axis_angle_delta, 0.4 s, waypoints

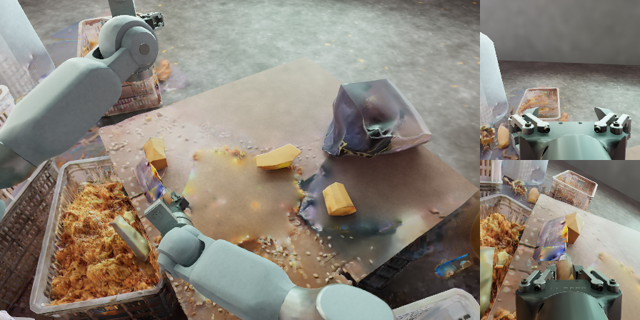R 652 170 95, 72 46 -53, 67 -65 35, 27. L 907 280 483, 86 41 -29, 43 -90 0, 94. Camera 187 -134 866, 63 13 -76, 20 -98 0

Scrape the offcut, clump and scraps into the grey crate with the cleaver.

right position: 1.1 2.7 -0.3; rotation: -0.84 -0.34 0.42 11.1; gripper: 0.0
left position: 0.0 0.0 0.0; gripper: 9.4
